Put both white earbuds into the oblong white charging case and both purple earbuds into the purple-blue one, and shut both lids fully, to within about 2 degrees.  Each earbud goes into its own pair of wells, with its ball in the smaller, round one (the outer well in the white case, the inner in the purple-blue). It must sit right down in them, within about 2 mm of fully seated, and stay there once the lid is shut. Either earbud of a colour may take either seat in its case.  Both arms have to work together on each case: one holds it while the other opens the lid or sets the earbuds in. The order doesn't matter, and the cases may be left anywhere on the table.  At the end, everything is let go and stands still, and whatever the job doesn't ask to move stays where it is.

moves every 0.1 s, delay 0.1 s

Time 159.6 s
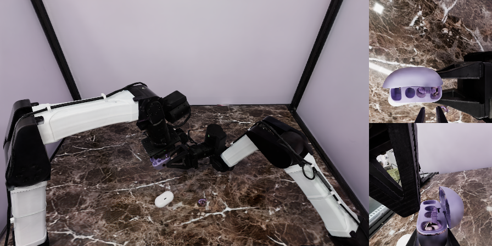C539 R483639367410496457458528586027 L486629366508598520586483549026

R515500524500506500490 L505492490498524503500
R522500535500509500490 L506498490498527503500
R527499544500512500490 L507503489497529504500
R522499536500510500490 L509502490498530503500
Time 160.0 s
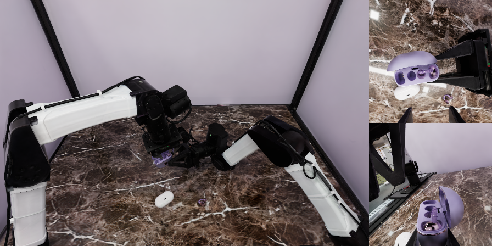C539 R486639371408496460461529587027 L487625364511598518594484531040

R513498522500506500490 L511502491498530503500
R505499509 L511505491498530503500
L511507491498530503500
L512511492498531503500
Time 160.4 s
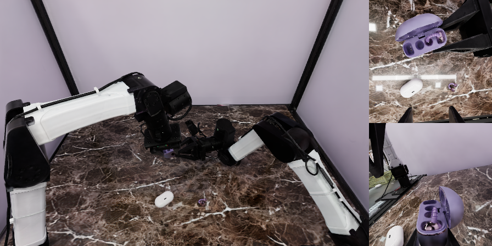C539 R491638378406496467467529590027 L490622362516598515599484504040

L512514492498531503500
L513515492498531503500
L513517491499531502500
L514517491499531502500
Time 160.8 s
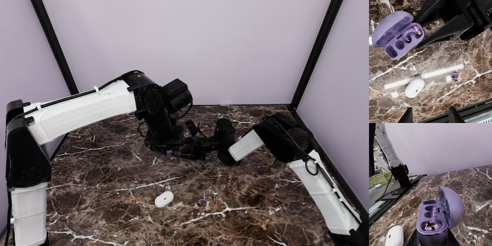C539 R491638378406496467467529590027 L492621360519598510595484474040

L514518492499531501500
L515519493499531500500
L516520493500530500500
L517521494500530499500
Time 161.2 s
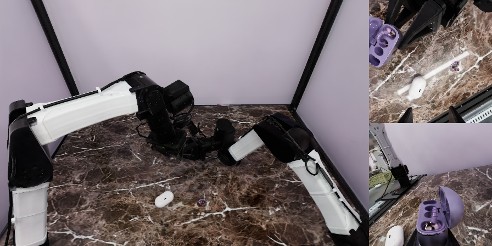C539 R491638378406496467467529590027 L494622357522597505584484448040

L518522494501530498500
L519525494500531498500
L519527494501531498500
L519531493500531498500
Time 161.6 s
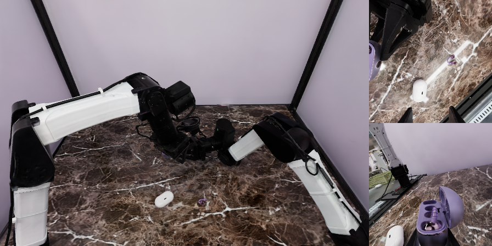C539 R491639378406496467468529590027 L496622356525597502569484430040

L518532492500531498500
L518534491500531498500
L517535491500531498500
L517537491500531497500
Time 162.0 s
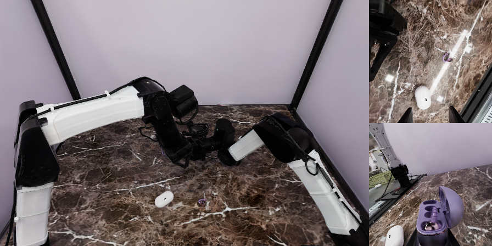C539 R491639378406496467467529590027 L500626354528596497544485411040

L517538491500531497500
L516539491500531497500
L517539491500530496500
L516540490500530496500
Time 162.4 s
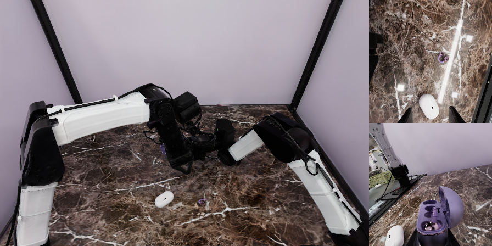C539 R491639378406496467467529590027 L503631353529595492517487402040

L516541489500530495500
L516541489500530494500
L516541488501530493500
L516541488501530493500
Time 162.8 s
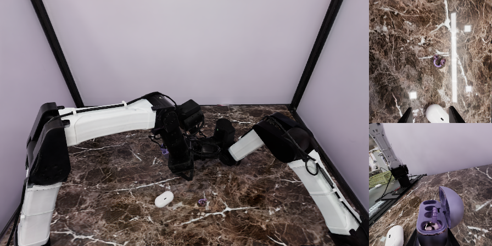C539 R491639378406496467467529590027 L505637351531594487490490401040

L516540488501530492500
L516539489501529492500
L514537489500526493500
L512535489500522494500
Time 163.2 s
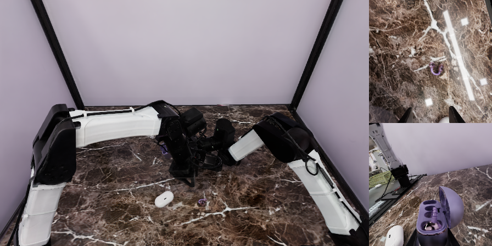C539 R491639378406496467467529590027 L508643350534593484468495406040

L509529490498516496500
L507528489498513497500
L506528489497512497500
L506530489497513497500
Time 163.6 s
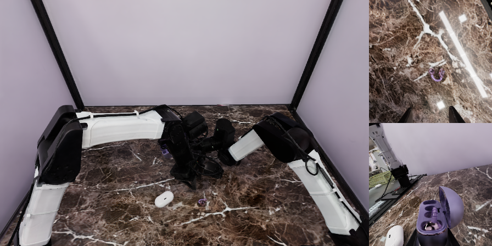C539 R491639378406496467467529590027 L510645350535592482454500411040

L506531489497513497500
L506531489497512498500
L504528489496509499500
L503525489496506500500
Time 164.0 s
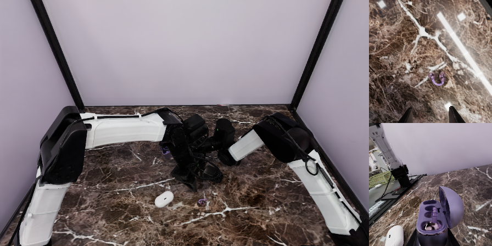C539 R491639378406496467467529590027 L511648349537591480444504417040

L502523490495504501500
L501523490495503501500
L501523490494502501500
L501523490494502502500
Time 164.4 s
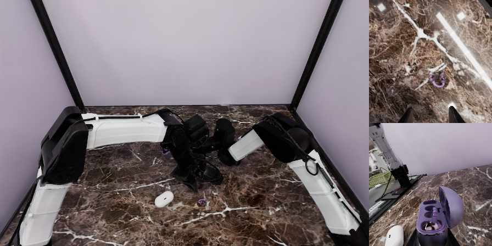C539 R491639378406496467467529590027 L512648349537591479442505418040

L500521491495501502500
L500513494497501501500
L500503497
L502497501
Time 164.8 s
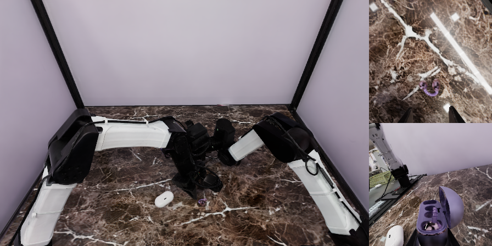C539 R491639378406496467467529590027 L512655346535590474441500419040

L502496502
L500497502
L500497502
L500497502
L500497502
L500497502
L500497501
L500497501
L500497501
L504504499
L507509497
L508513496
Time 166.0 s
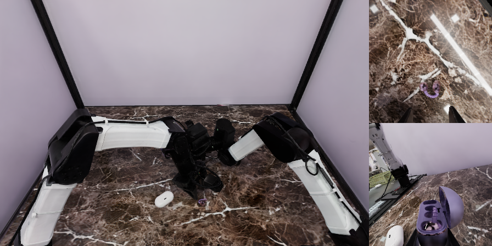C539 R491638378406496467467529590027 L512654346536590474441500419040

L509516495
L508519495
L505522495
L503519496499498503500
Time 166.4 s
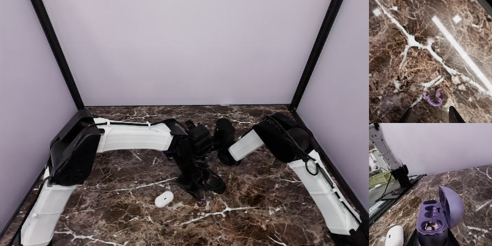C539 R491638378406496467467529590027 L515656345537589475439503421040

L501519497499498503500
L500520497499498503500
L500522497499498503500
L499521497499498503500
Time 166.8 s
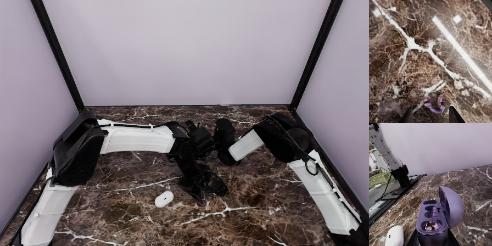C539 R491638378406496467467529590027 L516657345538589475439504421040

L498519496498498503500
L497517497498498504500
L496515497498498504500
L496515497498498504500
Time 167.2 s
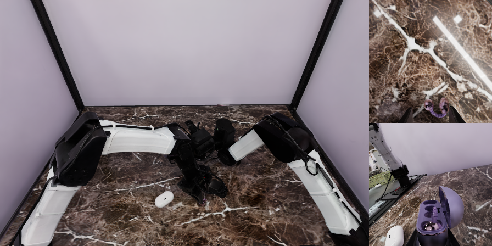C539 R491638378406496467467529590027 L516659345538589475439504421040

L497514497498498503500
L497512497499498503500
L497509497499498502500
L499504499
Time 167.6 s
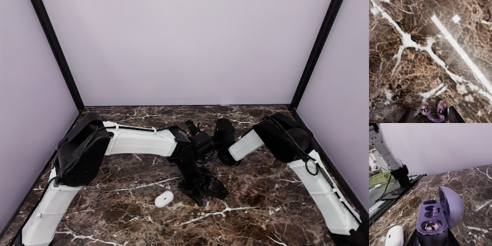C539 R491638378406496467467529590027 L516662344536590474440501420040

hold
L500499502
L500499502
hold
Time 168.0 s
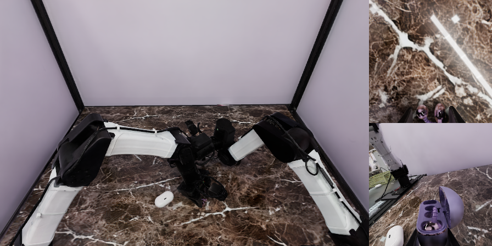C539 R491638378406496467467529590027 L516662344536590474441500419040

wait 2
L499500501501500500495
L499500501500500500495
L500499501500500500494
L500499500500500500494
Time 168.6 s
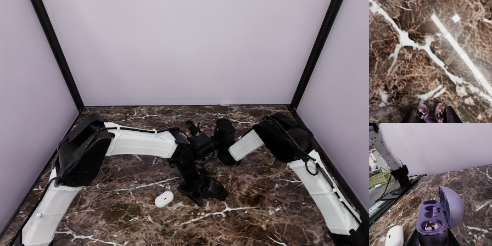C539 R491638378406496467467529590027 L516663344536590474441501419035

L500499500500500500494
L500499500500500500494
L500499500500500500494
L500499500500500500494
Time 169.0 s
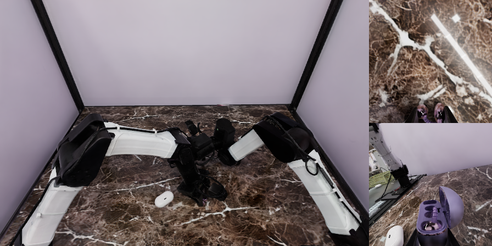C539 R491638378406496467467529590027 L516663344536590474441501419028

L500499500500500500495
L500499500500500500495
L500499500500500500507
hold
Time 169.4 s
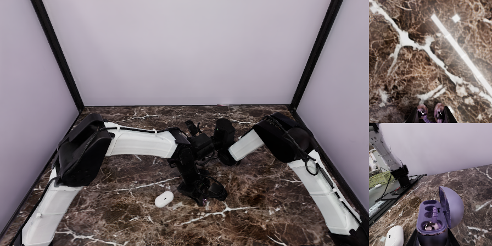C539 R491638378406496467467529590027 L516663344536590474441501419028

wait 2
L497485501503501501500
L494471502505501503500
L486465506512503506500
L481460509519505508500
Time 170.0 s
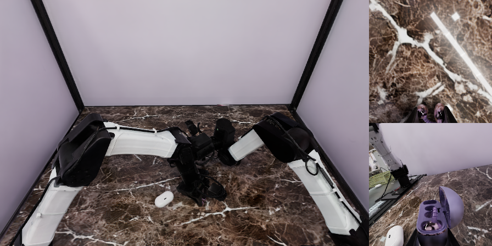C539 R491638378406496467467529590027 L514662345532592476441499419028

R492500488500498500490 L479458510524507508500
R485500475499495500490 L477459512527508509500
R477500464499492500490 L474464513527509511500
R471501454499490500490 L470470514527508513500
